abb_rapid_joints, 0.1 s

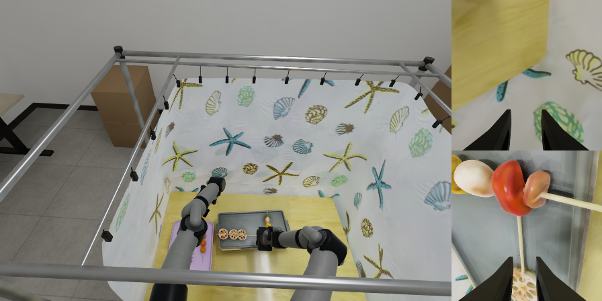R joints -92 26 -129 -89 -128 -8 -7, 415 -146 107, 45 19 -87, -89 2 -45, 18. L joints -75 -6 -86 -24 -66 -55 -54, 576 167 182, 28 60 -75, 3 78 63, 24. Camera -65 16 1212, 69 2 -72, 6 -100 2
T_ROB_R: MoveAbsJ [-92.2,26.1,-129.3,-89.3,-127.9,-7.5,-6.9], vmax, fine, tool0;
T_ROB_R: g_MoveTo 18.4;
T_ROB_L: MoveAbsJ [-75.0,-5.8,-86.2,-24.2,-65.5,-55.1,-54.2], vmax, fine, tool0;
T_ROB_L: g_MoveTo 24.1;

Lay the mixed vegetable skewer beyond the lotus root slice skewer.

T_ROB_R: MoveAbsJ [-94.1,28.3,-127.5,-94.6,-119.1,-14.5,-11.3], vmax, fine, tool0;
T_ROB_R: g_MoveTo 20.5;
T_ROB_L: g_MoveTo 24.8;
